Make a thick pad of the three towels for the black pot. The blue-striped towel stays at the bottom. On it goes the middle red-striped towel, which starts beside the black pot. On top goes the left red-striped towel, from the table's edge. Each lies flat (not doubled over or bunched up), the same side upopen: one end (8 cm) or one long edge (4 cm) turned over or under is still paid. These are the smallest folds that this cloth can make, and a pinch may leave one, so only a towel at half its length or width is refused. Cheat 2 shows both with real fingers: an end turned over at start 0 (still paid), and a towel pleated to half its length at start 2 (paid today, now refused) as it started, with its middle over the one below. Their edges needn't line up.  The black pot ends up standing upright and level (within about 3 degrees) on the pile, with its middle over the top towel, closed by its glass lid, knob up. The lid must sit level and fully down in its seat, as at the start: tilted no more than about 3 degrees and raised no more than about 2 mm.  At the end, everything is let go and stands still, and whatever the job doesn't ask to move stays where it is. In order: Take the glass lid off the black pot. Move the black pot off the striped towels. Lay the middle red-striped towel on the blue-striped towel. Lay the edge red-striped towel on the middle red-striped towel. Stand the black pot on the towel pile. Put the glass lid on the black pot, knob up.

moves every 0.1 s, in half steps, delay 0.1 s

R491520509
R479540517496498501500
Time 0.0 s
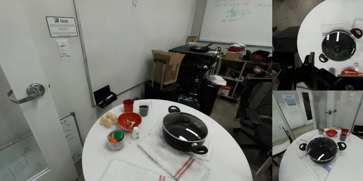C528 R614521354505597524434521428088e692442250

R467564529
R459578538494498501500
R455586541492500501500
R454588545492500501500
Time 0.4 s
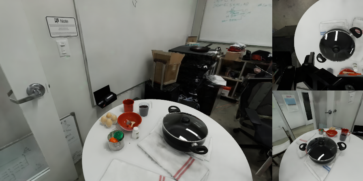C528 R610529356503597523435520427088e688438256

R454588545492500501500
R452586547492502501500
R463558539494502499500
R461556542494502499500
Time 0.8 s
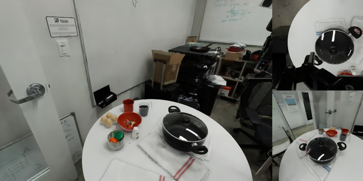C528 R605542361503598520436517425088e678433267

R456558546494502501500
R452568549494502501500
R459556540494502501500
R457562540494502501500
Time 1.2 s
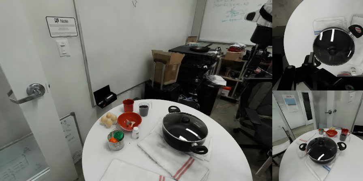C528 R600551365503598517437515424088e669430277

R453566541493502503500
R448572546491502503500
R458556538494500501500
R455562541494500501500
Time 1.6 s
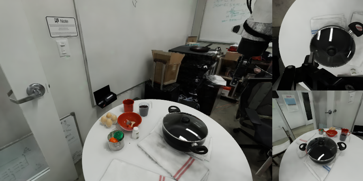C528 R595560369503599514436513424088e659430287

R452566545493498503500
R450574549493498503500
R461558542494498501500
R459564544494496501500
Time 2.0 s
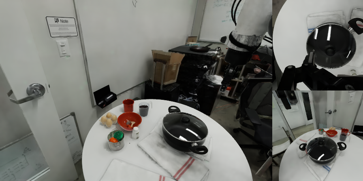C528 R590570373502599511436510424088e650433297

R454568545494496501500
R450574549493496503500
R459560540
R457564542496496501500
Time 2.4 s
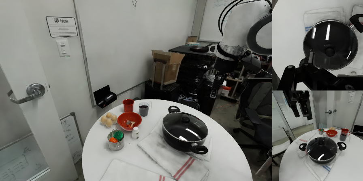C528 R586579377502600508437508423088e641437306

R453568543496496501500
R446574546493496503500
R455560539495498503500
R455566543495498503500
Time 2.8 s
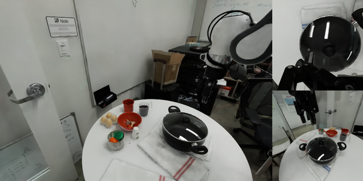C528 R581588381502600506438506422088e634443314

R454570545495496503500
R450576549493496505500
R459560542495498503500
R463568541495498503500
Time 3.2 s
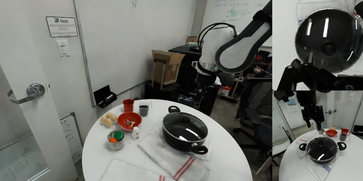C528 R576598385502600503439504421088e627450321

R466570535495498503500
R466570533495498505500
R471564530497498506500
R476548526
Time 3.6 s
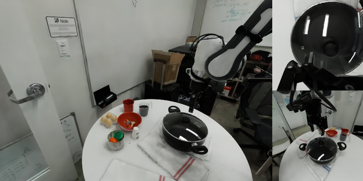C528 R572607388502600501439502421088e623458328

R480540523
R483532520
R485526516
R488524514
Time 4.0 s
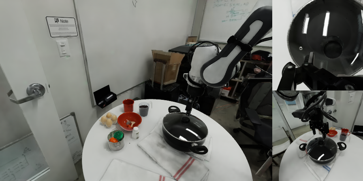C528 R571614390502600501439502421088e620463331

R488522512
R488522512
R488520512
R488518512
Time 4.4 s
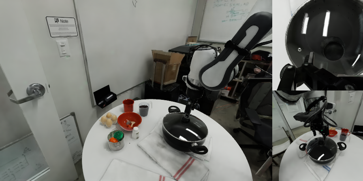C528 R571617390501600501439502421088e619466332

R490512513
R490508513
R490504513
R490500513
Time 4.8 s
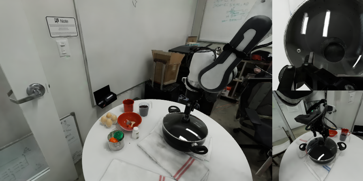C528 R570619390501600501439502421088e619467333

R492500511
R492500511
R494500509
R495502505
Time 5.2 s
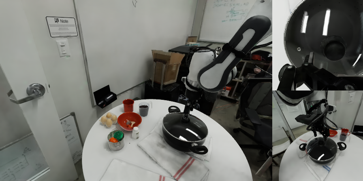C528 R570619391500600501439501421088e619467333

R497502504
hold
hold
hold
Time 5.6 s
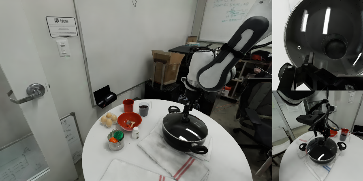C528 R569619392500600501439500420088e619468334

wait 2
R498512500
R498524500
R496532499
R498530500
R498528502
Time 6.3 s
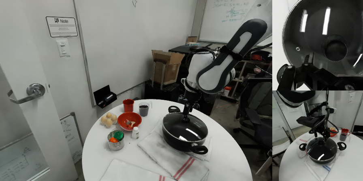C528 R569622392499600501440500420088e618470335

R497522504
R495520503
R495520503
R498518502
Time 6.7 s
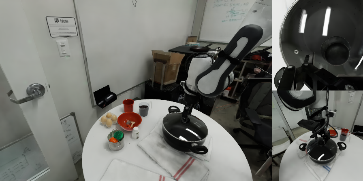C528 R569625392499600501440500420088e617472336

R498516502
R498516502
R498510502
R498506502
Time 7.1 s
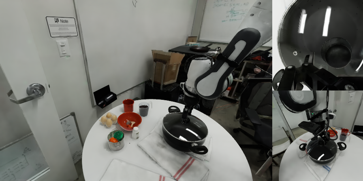C528 R569628392499600501440500420088e617474337

hold
hold
R500500500500500498460
R500500500500500498460
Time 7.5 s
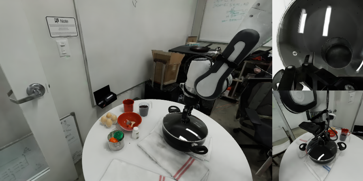C528 R569628392499600501440500420087e616475337

R500502500500500498460
R500502498500500498460
R500500498500500498460
R500500498500500498460
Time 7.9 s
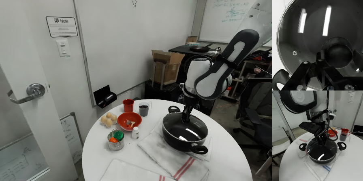C528 R569628392499600501440500420050e616475337

R502500500500500498460
R502500500500500498460
R502500500500500500460
hold
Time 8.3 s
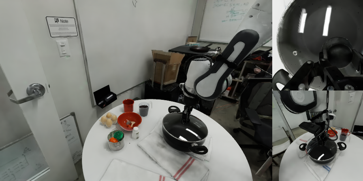C528 R569628392499600501440500420046e616474337

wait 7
R502480500
R502460500
R502426500
R504394501
R525390518
R549400534
R572418542
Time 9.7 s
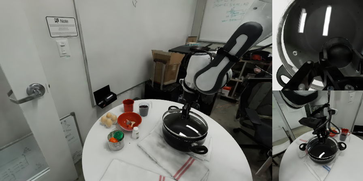C528 R568621394500600501439501421046e618471336

R585446548
R589464551
R585474552
R561474536
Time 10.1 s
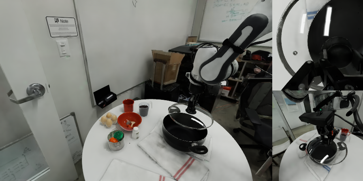C528 R580617403500600501438501422046e625467338

R557476537
R554478543
R559480552
R547480546
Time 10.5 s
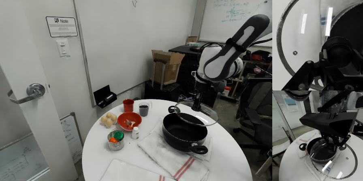C528 R590617409500600501438501422046e629467341

R550484555
R551488559
R556490566
R544490556
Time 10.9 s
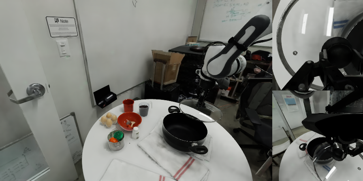C528 R600617416500600501438501422046e634468344

R547492558
R549492561
R554492565
R541490557
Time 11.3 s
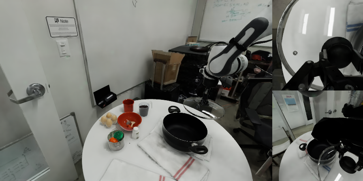C528 R609618424501600501438501422046e638471347

R543500558
R543512560
R545522562
R529546547
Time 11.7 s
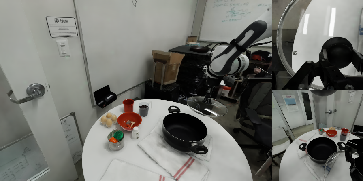C528 R618620431501600501438501422046e642475350

R511566532
R493580519
R481562515
R477564519504494503490
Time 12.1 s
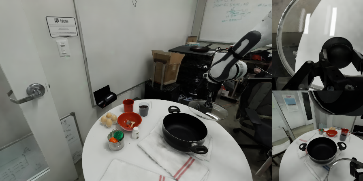C528 R622630433501600499438500422046e643483355

R478560521506496503490
R482558523506496503490
R482554521506496503490
R484532522506498503490
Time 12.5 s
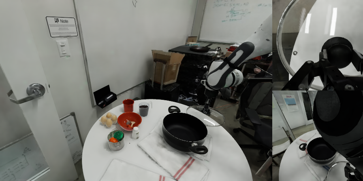C528 R621642432501600498439499421046e642492357

R484524524506498503490
R484516524506498503490
R484512522506498503490
R485512520506498503490
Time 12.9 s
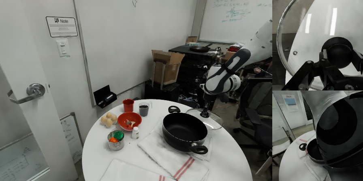C528 R621648432501600498439499421046e642498358

R485510520506498503490
R485506520506498503490
R485504520506498503490
R487504520506498503490
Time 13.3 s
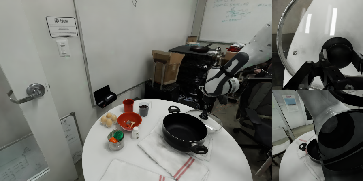C528 R620652432501600498439499421046e642501359

R487504518506498503490
R488502514
R488500512
R488500510
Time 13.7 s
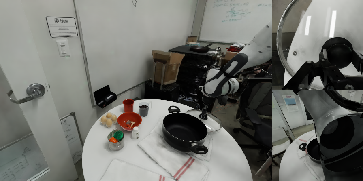C528 R620652433501600499439500421046e642502359

R490500511
R490500511
R491498509
R491498507
R495498505
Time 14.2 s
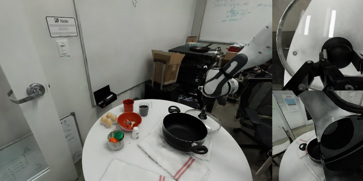C528 R619653434500600500439500421046e642503359

R497498504
hold
hold
hold
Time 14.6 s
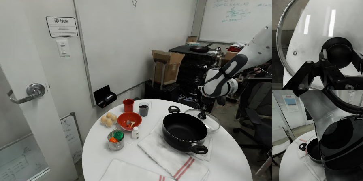C528 R618653434500600501439500421046e642503359

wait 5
R500498500500500500521
R500498500500498500521
R500498500500498500521
R501500496498500500513
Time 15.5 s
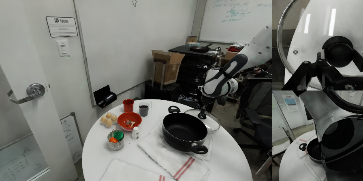C528 R618652435499600501439501421058e642503359

R504502490
R504502490
R504502490
R502502490
R502502490
R502502490
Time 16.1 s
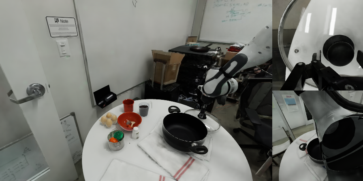C528 R618652435499600501439501421067e642503359

R501500494
hold
R500472498
R500444500
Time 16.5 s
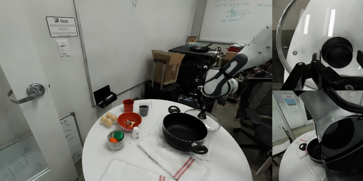C528 R619653434499600500439500421067e642503359

R490404488
R479370476
R463358454
R448358431
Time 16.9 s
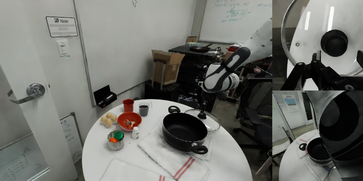C528 R616642435499600501440500420067e642495358

R441396416499502496494
R436434407499504496494
R438466407499504496500
R441488416501506496500
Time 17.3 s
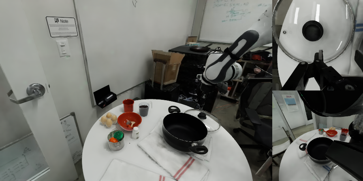C528 R606628425498600499442499419061e638480352

R441496426505506497500
R442498434506506499500
R439496436506506499492
R439494438506506499492
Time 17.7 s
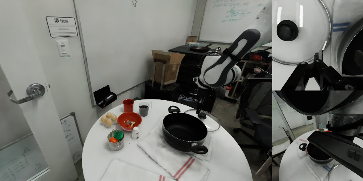C528 R596629412499600498442498419060e632477348

R439492440506506499494
R436492441506506499500
R436492441506508499500
R436494441506508499500
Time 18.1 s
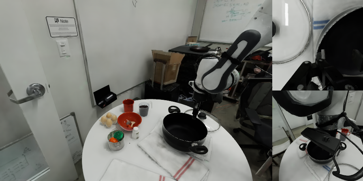C528 R586630402499600497442497418053e626476344

R436494441506508499492
R436496443506506499492
R436494443506506499494
R436496445508508499500
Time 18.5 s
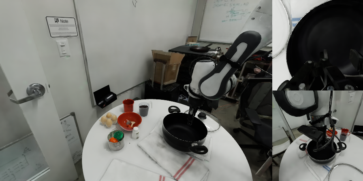C528 R575631391500600497442497418044e620475340

R436496445508508499500
R436496445508508499500
R438496447506508499492
R442498454506508501492
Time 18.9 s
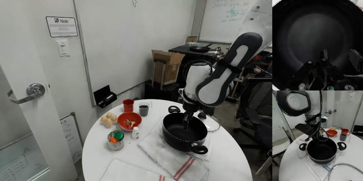C528 R565632380500600498442498418044e614475335

R449498464506508501494
R460500473506508501500
R470500485506508501500
R475500492506508501500
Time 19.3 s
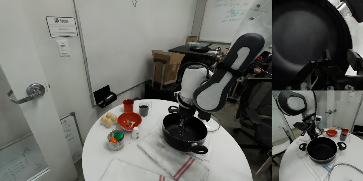C528 R557632372500600498443498418036e609475331

R478502497506508501500
R478502498506508501500
R478502498506508501500
R478502498506508501500
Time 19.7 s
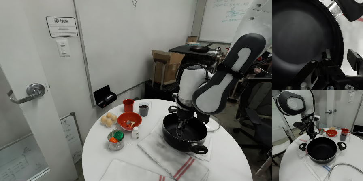C528 R555632369501600498443499418036e608475329

R478504500506508501500
R478504500506508501500
R481504505506508501500
R484504510506508501500
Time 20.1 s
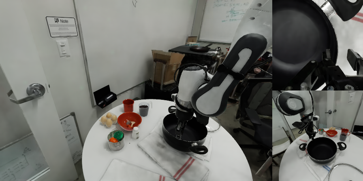C528 R553632367501600498442499418036e607475328

R488504512506508501500
R490504515506508503500
R490504515506508503500
R490504513504506503500
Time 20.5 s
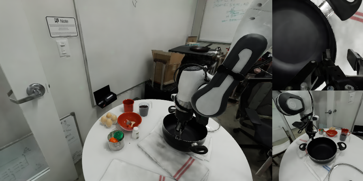C528 R552631367501600499441499419036e606475327

R491506509
R493506505
R495506503
R498504502
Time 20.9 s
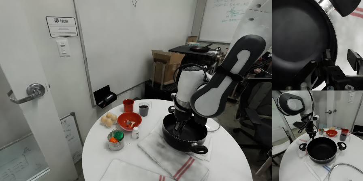C528 R551632368500600500440500420036e605476326

hold
hold
hold
hold
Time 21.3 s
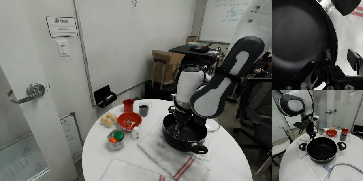C528 R551632368500600500440500420036e605477327

hold
R500522498
R501544496
R500562498
R498572498
R496560499
R493544503
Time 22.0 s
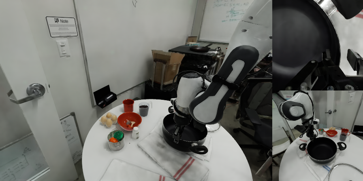C528 R552640368500600500440500420036e603481328

R493524503
R493510505
R493502503
R496498501
